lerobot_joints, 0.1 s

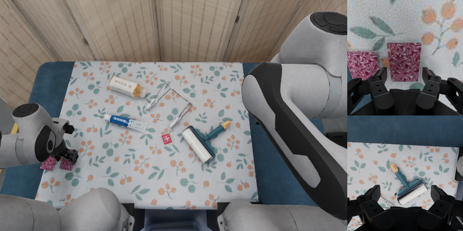R joints 0 -40 0 -154 1 113 44, 329 -250 312, 0 1 -100, -100 0 0, 85. L joints 35 8 4 -161 30 156 -23, 232 459 25, -27 6 -96, -21 -98 0, 61. Camera 66 3 884, 39 0 -92, -1 -100 -1
{"right_j1.pos": -0.5, "right_j2.pos": -40.4, "right_j3.pos": -0.3, "right_j4.pos": -154.2, "right_j5.pos": 0.7, "right_j6.pos": 113.5, "right_j7.pos": 43.9, "right_grip.pos": 100, "left_j1.pos": 35.3, "left_j2.pos": 8.2, "left_j3.pos": 4.0, "left_j4.pos": -160.9, "left_j5.pos": 30.4, "left_j6.pos": 155.9, "left_j7.pos": -22.8, "left_grip.pos": 72}

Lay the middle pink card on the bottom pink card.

{"right_j1.pos": -0.5, "right_j2.pos": -40.4, "right_j3.pos": -0.3, "right_j4.pos": -154.2, "right_j5.pos": 0.7, "right_j6.pos": 113.5, "right_j7.pos": 43.9, "right_grip.pos": 100, "left_j1.pos": 35.3, "left_j2.pos": 8.6, "left_j3.pos": 4.1, "left_j4.pos": -160.7, "left_j5.pos": 30.6, "left_j6.pos": 156.1, "left_j7.pos": -23.1, "left_grip.pos": 73}
